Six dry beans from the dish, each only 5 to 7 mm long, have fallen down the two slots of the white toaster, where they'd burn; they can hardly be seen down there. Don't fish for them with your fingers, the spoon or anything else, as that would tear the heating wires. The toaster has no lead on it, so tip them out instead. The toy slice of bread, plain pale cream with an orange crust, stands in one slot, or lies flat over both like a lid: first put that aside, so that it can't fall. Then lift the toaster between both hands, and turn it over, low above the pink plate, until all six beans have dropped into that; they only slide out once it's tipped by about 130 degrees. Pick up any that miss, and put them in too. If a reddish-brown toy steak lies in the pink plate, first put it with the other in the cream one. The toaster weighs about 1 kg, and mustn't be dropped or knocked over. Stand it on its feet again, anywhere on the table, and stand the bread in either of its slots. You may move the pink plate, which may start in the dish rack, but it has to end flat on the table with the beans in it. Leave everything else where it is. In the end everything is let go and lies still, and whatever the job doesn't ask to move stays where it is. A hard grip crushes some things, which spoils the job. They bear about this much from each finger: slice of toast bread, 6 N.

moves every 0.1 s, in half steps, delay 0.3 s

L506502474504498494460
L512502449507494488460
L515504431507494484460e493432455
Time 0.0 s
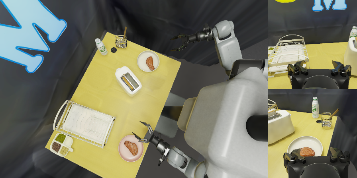C581 R570687364418558502505503600090e668666282 L502688214420531551554500584089e632630132

L515500429509494483475e487426451
L515504431507494484487
L515502431507494484495
L515504427507494482500
L515506427507494484500e493438480
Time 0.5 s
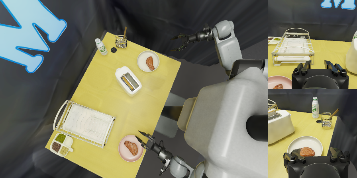C581 R570687364418558502505503600090e668666282 L505689200421536550549487586039e632618126

L511510427505494484500e489444479
L509514424503494482500
L507514428503494482500
L503520430501496480500
L497524428499496480500
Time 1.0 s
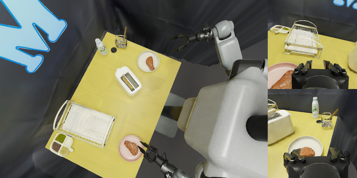C581 R570687364418558502505503600090e668666282 L508690183424544548541473587037e631604122

L493524429497496482500
L489530433493496481500
L482534435491498479500
L480532439491498479500
L474538440487498481500e462516471
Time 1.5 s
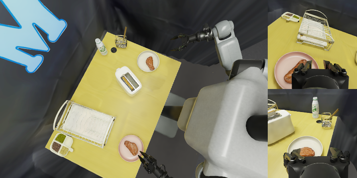C581 R570687364418558502505503600090e668666282 L508695166431556546531466589037e627598117

L470542444485500481500e454522469
L465538450487500483500
L463540449485500483500
L465544452485500483500
L465538458487500485500
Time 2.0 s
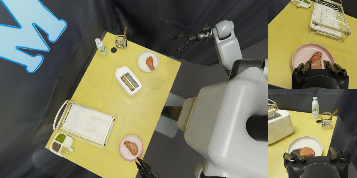C581 R570687364418558502505503600090e668666282 L503705152442572539524470592037e616600110

L478524470491500489500e442486474
L482520475493500491500e442476476
L488524475491502491500
L486522475493500491500
L487516481494500494500
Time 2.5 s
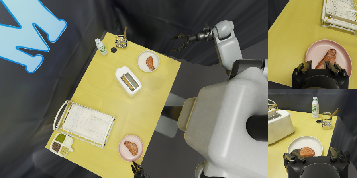C581 R570687364418558502505503600090e668666282 L495713143452582531521476595037e601602102

L489512483494500496500e455478487
L491512487496500496500e455472487
L495512488496500494500
L493510485496500496500
L493508487496500496500
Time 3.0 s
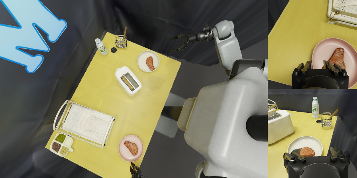C581 R570687364418558502505503600090e668666282 L492718138457586527520480596037e591599099

L493508489
L494504496e480490497
Le486488497
hold
hold
